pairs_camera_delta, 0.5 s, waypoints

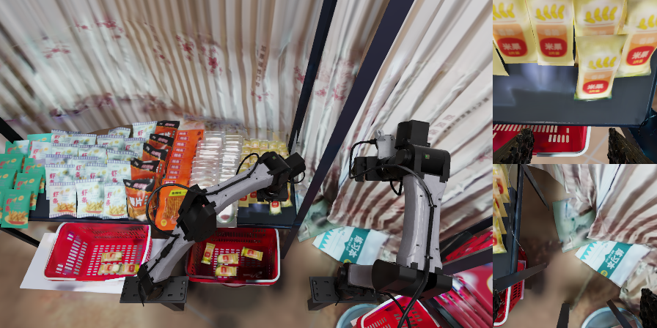R 365 22 796, -4 11 99, 100 1 3, 94. L 85 121 959, 1 44 90, 100 -1 0, 51. Camera 1415, 2 -56 -83

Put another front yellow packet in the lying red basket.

R: position x=+0 y=+0 z=+0 grip=+1 | L: position x=+22 y=+9 z=+35 rotation rx=+3.4 ry=+0.3 rz=+0.0 grip=+1
